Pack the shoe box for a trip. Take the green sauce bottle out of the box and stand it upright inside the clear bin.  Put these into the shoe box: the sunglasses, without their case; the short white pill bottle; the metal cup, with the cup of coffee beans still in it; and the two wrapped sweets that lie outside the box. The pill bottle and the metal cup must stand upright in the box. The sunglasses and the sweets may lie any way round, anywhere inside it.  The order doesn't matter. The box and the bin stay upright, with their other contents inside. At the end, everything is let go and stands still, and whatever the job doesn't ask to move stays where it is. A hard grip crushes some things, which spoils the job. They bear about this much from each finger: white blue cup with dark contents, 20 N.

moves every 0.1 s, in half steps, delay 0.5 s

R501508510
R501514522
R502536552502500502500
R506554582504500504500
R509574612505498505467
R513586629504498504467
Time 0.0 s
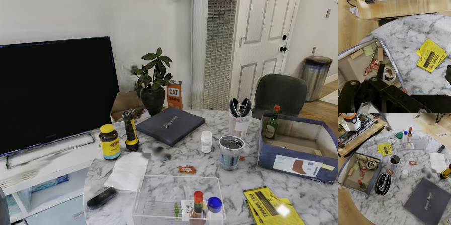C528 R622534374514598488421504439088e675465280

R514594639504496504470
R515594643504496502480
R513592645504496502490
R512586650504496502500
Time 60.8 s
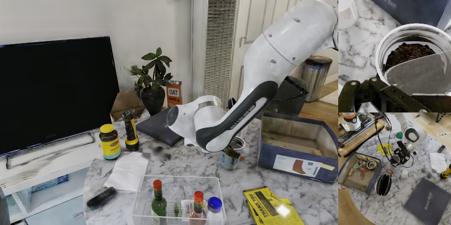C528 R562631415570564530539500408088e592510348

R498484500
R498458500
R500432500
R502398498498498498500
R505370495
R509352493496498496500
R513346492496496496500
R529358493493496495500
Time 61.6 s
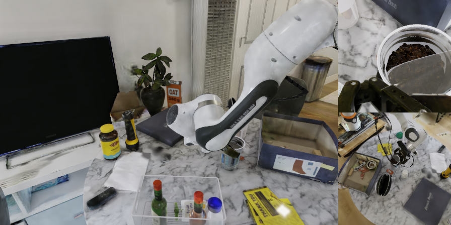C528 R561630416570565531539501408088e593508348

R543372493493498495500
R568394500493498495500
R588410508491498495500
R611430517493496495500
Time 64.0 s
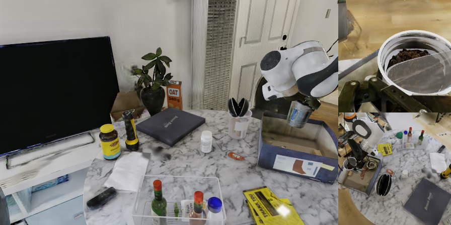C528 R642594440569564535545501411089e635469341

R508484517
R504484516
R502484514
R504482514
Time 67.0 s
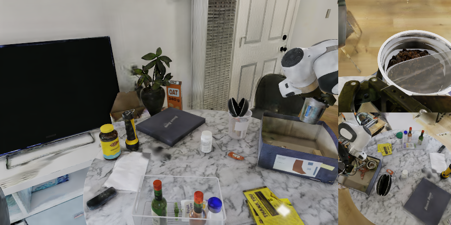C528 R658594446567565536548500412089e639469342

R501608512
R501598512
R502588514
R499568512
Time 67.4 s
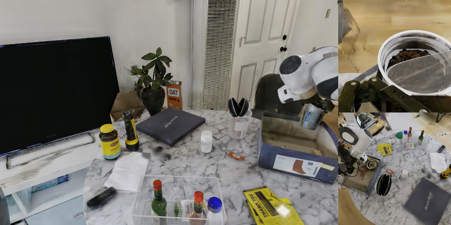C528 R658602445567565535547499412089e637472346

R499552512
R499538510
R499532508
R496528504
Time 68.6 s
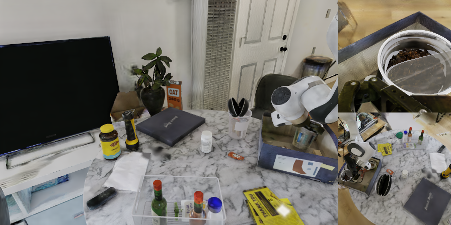C528 R658628445568564535547499412089e628487361

R482526486
R489518489
R495512491
R499508492
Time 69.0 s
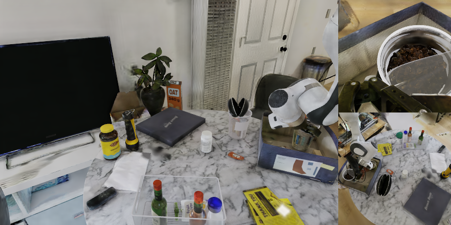C528 R654630444567564536548499412089e626488361

R499506492
R499506492
R499506492
R501506492
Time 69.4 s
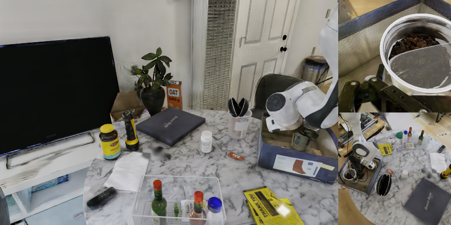C528 R651633443567565537549499413089e625489362

R503504494
R504502496
R504500498
hold
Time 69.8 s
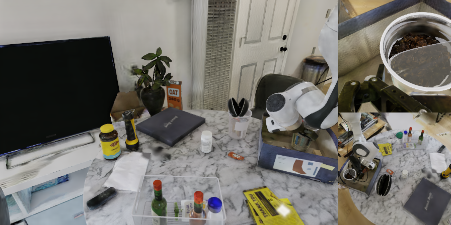C528 R651633443567565537548500413089e625490362

hold
hold
hold
hold
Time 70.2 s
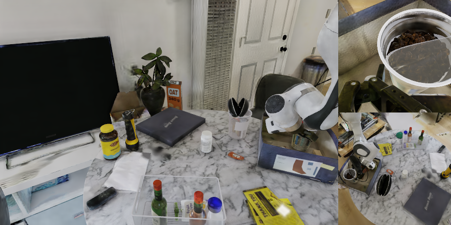C528 R651634442567564537548500412089e625490362

hold
R492490497
R485484492
R474472487
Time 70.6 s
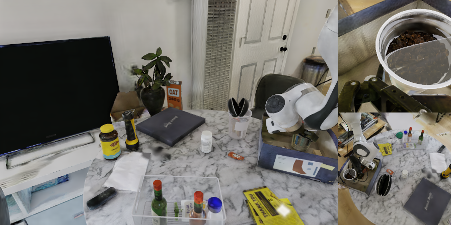C528 R651634442567564536547500412089e625490362

R467462480
R460454472
R460452466
R455456463494508503500
R453462461493512505500
R437474461488526514464
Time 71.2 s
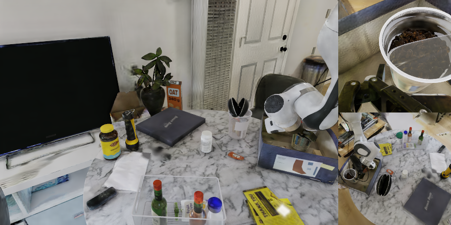C528 R649633442567564537548501412089e625489362

R423486463484538522464
R401498467484552532467
R389508477485562540478
R383514482489566546488
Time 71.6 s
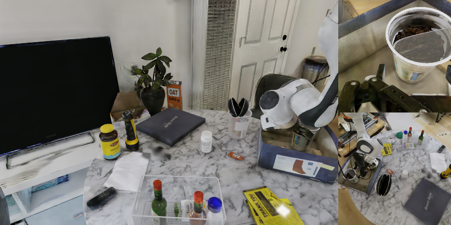C528 R642628440567565536546502411089e625486358

R382522486491568547500
R380530486495570547500
R378534486499572546500
R374536487507574545500
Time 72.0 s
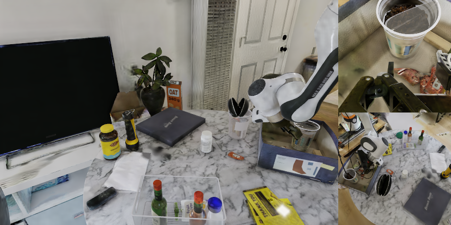C528 R630626433564574519526502403060e625484357

R370536487513574545500
R368536489520574546500
R360536488524574548500
R365536486525570543500
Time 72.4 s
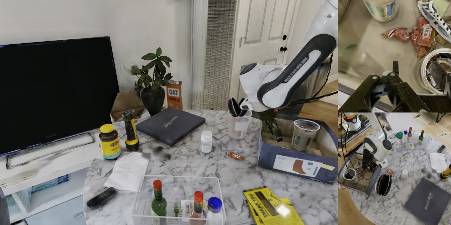C528 R612627429546588496490501401052e626485359

R375536479527568537500
R401532477521552528500
R423530477516540520500
R449528478510524513500
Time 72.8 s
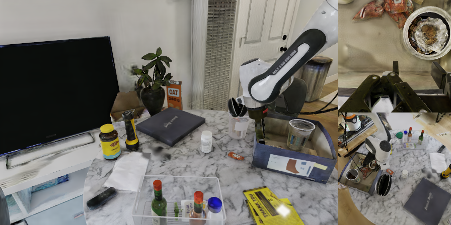C528 R595630428524597489454501411052e627486360

R500500500500500500500
R500500500
R508500503
R508500503
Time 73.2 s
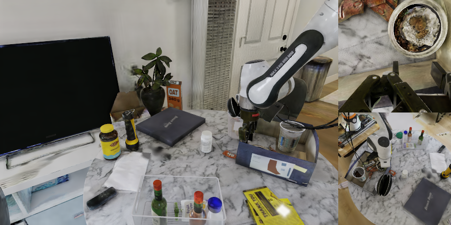C528 R580632427505600497430501429052e626486359

R509500505
R508500503
R506500503
R506500501
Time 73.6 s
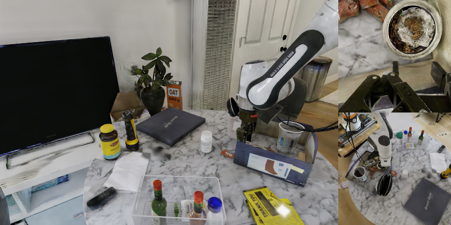C528 R579632426504600497428501431052e626486359

R504500502
R506486501
R506474501
R508452501
R510434499
R509430495500504500500
R509432493498510500500
R503446492498528502500
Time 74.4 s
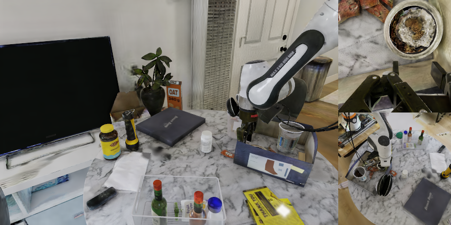C528 R579631427504600497428501431052e626485359

R497458490498546502500
R491470491498566502494
R487478493498582502494
R486486498500590502500
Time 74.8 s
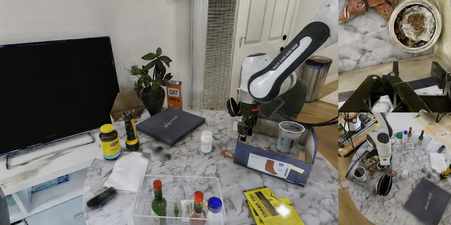C528 R579624429504600499428502431052e628482356

R482488500500594502500
R480490502500594502500
R477492507502596502500
R475494511502594502500
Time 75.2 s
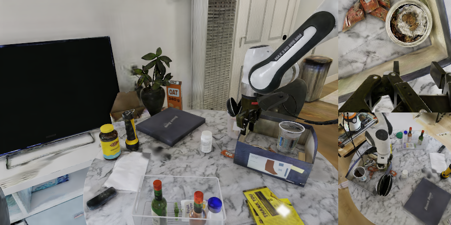C528 R579618429503600499414502448048e629479353

R473498513504594502500
R475504513504582502500
R477512513504570502500
R480528514502550502500
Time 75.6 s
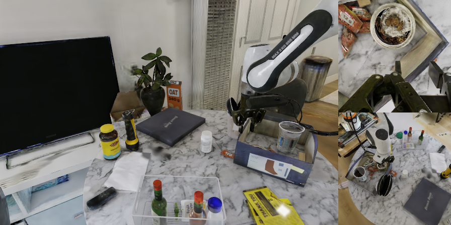C528 R578618429501600498400501491046e627479352

R482540514502534504500
R486550516502520504500
R488554516502512502500
R486552516502508502500
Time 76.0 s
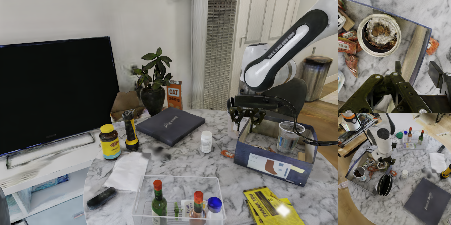C528 R576617429501600500406501534046e624479350

R484550516502508502500
R484544516502508502500
R484542514502506502500
R484530514502506504460
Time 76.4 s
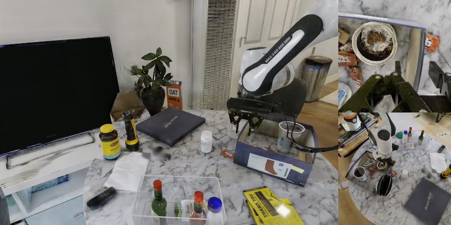C528 R576621429501600500412501548046e622481351

R484520514502506504460
R483512512502506504460
R483506512502504502468
R485506512502504502478
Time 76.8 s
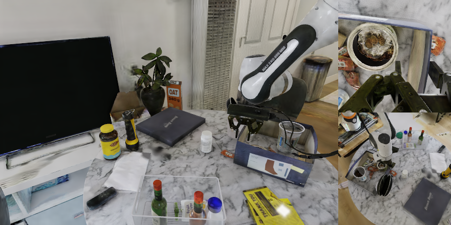C528 R576627430501600500413501549046e620484354

R487508510500504502488
R493508507
R493508507
R493508507
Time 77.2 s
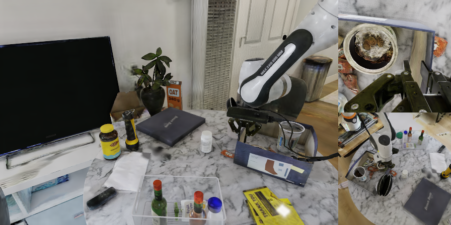C528 R576630430501600500413501549017e619486355

R493508507
R495508507
R495508507
R496508504
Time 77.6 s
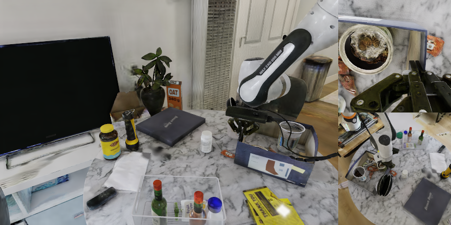C528 R575629430500600500414500550005e619486355

R496508504
R496508504
R496508504
R496508504
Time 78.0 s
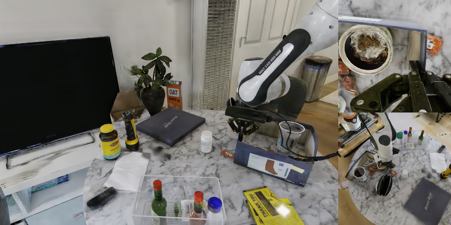C528 R574629431500600500414500551005e618486354

R496508504
R496508504
R496508504
R496508504
R498508504
R502508504
R512506501
R522504497502496500496
R534502494502494500496
R545500491502492500496
R557500487500490500496
R569498484500490498496
R578498481500488498496
R582498476498488498496
R500500500500500500496
R500500500
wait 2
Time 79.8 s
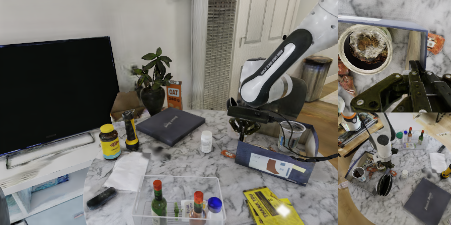C528 R576629431499600502413498549005e619485354

R496496500
R496492500
R496488500
R496484500
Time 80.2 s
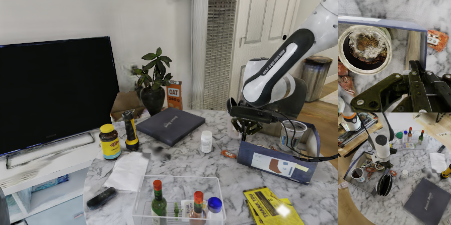C528 R578629431499600502413498549005e620485354

R496480500
R496476500
R496472500
R496468500
R498468498
R500470498
R502470498
R502472498
R502472496
R502472496
R502472496
R504474496
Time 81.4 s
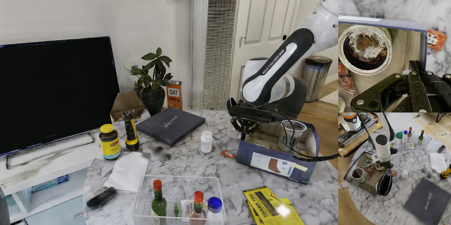C528 R577629432499600502413498549005e620485354

R504480496
R505490495
R504498496
R503504494
R503504494
R504504496
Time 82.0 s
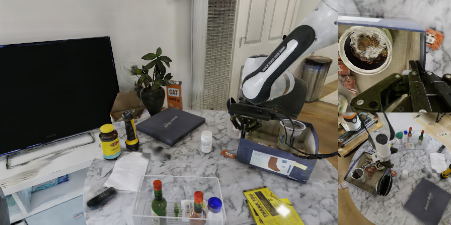C528 R577626432499600502413498549005e620484353

R504504496
R504504498
R504502500
hold
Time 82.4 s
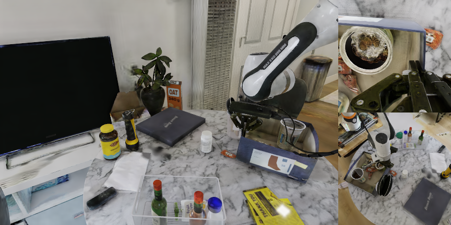C528 R577625432499600502413498549005e621483353

hold
hold
R500502504
R500502504
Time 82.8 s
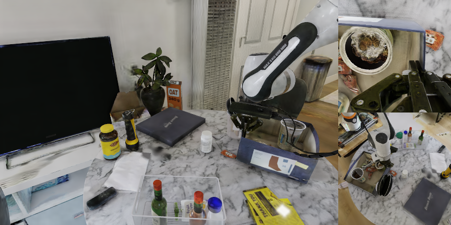C528 R577625431499600501413499549005e621483353

R504502502
R506502501
R514502496500498500495
R519502494
R523500493500494500495
R527498493500492500495
R527496493500492500495
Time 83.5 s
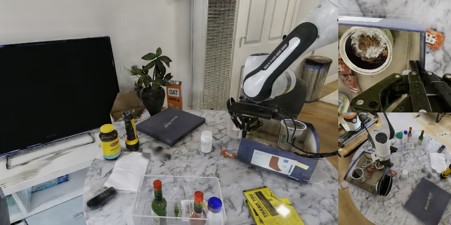C528 R578625431499600501413498549005e621483352

R527496493500490500495
R527496493500490500495
R525494493500490500495
R525494493500490500495
